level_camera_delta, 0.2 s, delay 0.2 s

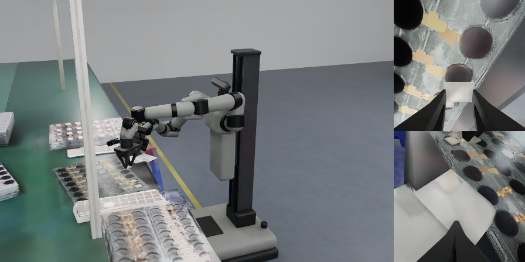R -303 797 1843, -7 45 -89, -95 -30 -7, 0. L -310 772 1670, -1 100 -1, 58 2 82, 28. Base. Camera 835, 0 34 94, 100 0 0

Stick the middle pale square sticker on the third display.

R500500500500500500500 L499510502501502500490 B500500500
